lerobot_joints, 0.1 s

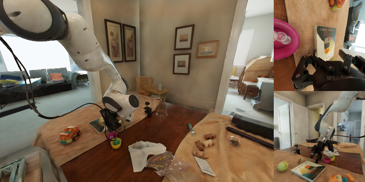R joints -14 33 17 -121 58 132 -52, 525 181 48, -7 74 -66, -6 66 75, 88. Camera 232 -455 476, 63 72 -29, 75 -66 -1
{"j1.pos": -13.7, "j2.pos": 33.0, "j3.pos": 17.4, "j4.pos": -121.2, "j5.pos": 58.0, "j6.pos": 132.3, "j7.pos": -51.8, "grip.pos": 100}

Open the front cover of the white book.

{"j1.pos": -12.7, "j2.pos": 32.6, "j3.pos": 17.7, "j4.pos": -121.9, "j5.pos": 58.7, "j6.pos": 134.7, "j7.pos": -51.4, "grip.pos": 100}
